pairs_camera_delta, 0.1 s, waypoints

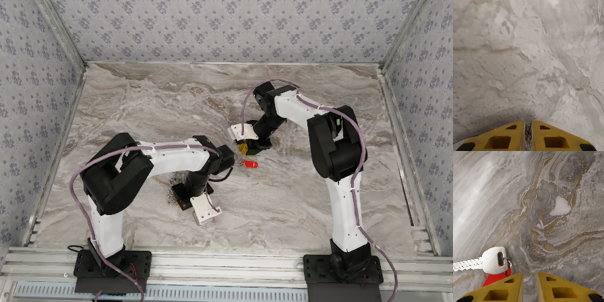R 52 0 1015, -52 59 61, -38 -81 45, 9. L -116 160 951, -28 63 72, -78 29 -55, 2. Camera 925, -1 -50 -87

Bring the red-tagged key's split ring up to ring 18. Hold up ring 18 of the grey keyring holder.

R: position x=+6 y=+25 z=+13 rotation rx=-10.4 ry=+3.2 rz=-12.6 grip=-1 | L: position x=+0 y=+0 z=+0 rotation rx=+0.0 ry=+0.1 rz=-0.1 grip=-2
